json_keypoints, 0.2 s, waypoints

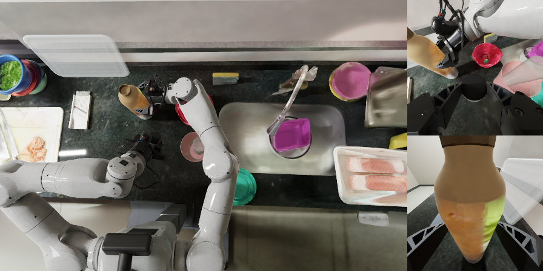R 560 97 185, -2 90 -43, 100 2 0, 83. L 384 -3 269, 58 -18 -80, -37 -93 -5, 49. Camera 242 -198 1173, 17 1 -98, 3 -100 -1
{"right": {"points": [562.0, -11.0, 236.4, 508.3, 96.3, 185.0, 610.8, 98.5, 184.8]}, "left": {"points": [314.7, 19.3, 364.3, 371.4, -34.9, 267.1, 396.6, 29.2, 270.6]}}

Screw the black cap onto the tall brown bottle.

{"right": {"points": [561.8, -11.0, 236.4, 515.6, 96.6, 185.0, 603.7, 98.3, 184.8]}, "left": {"points": [344.9, 34.1, 390.1, 415.8, -3.7, 296.8, 427.1, 50.1, 299.9]}}
